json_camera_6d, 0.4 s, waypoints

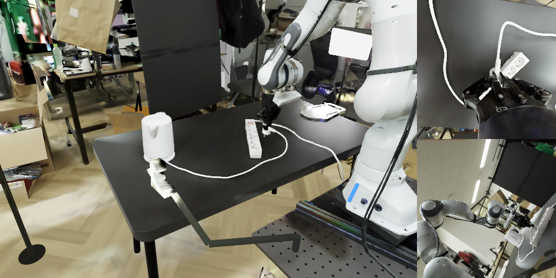R 267 -54 1304, 0 88 48, -81 28 -51, 14. Camera 680, 0 -88 -48
{"arm": {"position": [0.267, -0.054, 1.304], "rotation": [0.586, 0.386, -0.713, -0.810, 0.283, -0.513], "gripper": 0.014}}

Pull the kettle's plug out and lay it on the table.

{"arm": {"position": [0.314, -0.037, 1.301], "rotation": [0.601, 0.385, -0.701, -0.799, 0.286, -0.529], "gripper": 0.000}}
